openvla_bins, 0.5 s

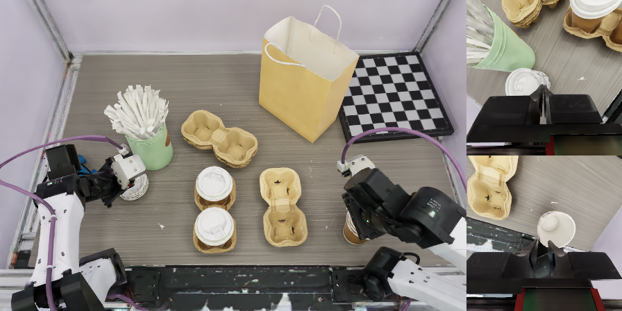R 281 144 830, -5 2 100, 92 -39 5, 24. L -250 67 934, 58 -15 80, 50 84 -20, 2. Camera 951, -1 -49 -87

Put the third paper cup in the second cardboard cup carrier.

128 128 128 129 128 127 69 128 128 128 128 128 128 4
